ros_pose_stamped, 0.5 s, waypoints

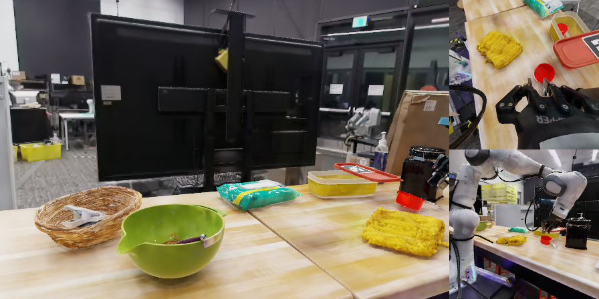R 278 -396 90, 36 51 -78, 81 -59 -2, 36. Camera -31 618 318, 79 -58 -17, -59 -81 3
pose: {position: {x: 0.2784, y: -0.3960, z: 0.0897}, orientation: {x: -0.844, y: -0.424, z: -0.290, w: 0.156}}
gripper: {position: 0.0359}

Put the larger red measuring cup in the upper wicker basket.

pose: {position: {x: 0.3040, y: -0.3631, z: 0.0304}, orientation: {x: -0.838, y: -0.439, z: -0.287, w: 0.151}}
gripper: {position: 0.0356}
